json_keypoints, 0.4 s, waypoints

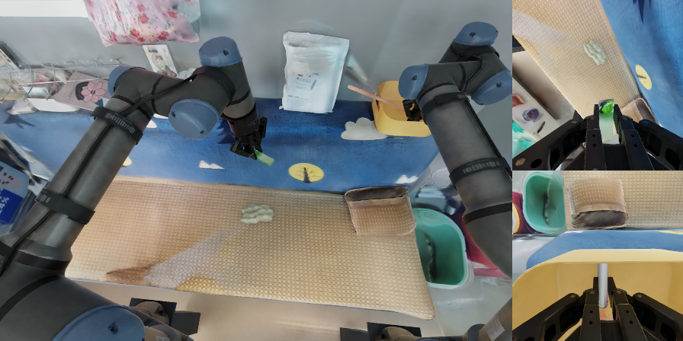R 689 -449 814, -1 0 -100, 1 100 0, 14. L 471 62 905, -7 -18 -98, 87 -50 3, 21. Camera 79 -2 1510, 48 8 -87, 9 -99 -5
{"right": {"points": [690.2, -448.9, 934.4, 688.9, -466.0, 814.4, 689.2, -431.6, 814.4]}, "left": {"points": [479.4, 83.7, 1023.3, 489.4, 52.0, 906.1, 453.4, 72.6, 904.8]}}

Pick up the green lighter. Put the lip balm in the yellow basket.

{"right": {"points": [689.3, -448.5, 936.6, 688.7, -484.9, 816.7, 689.3, -412.6, 816.5]}, "left": {"points": [479.5, 83.8, 1023.2, 480.2, 57.4, 905.8, 462.7, 67.3, 905.1]}}
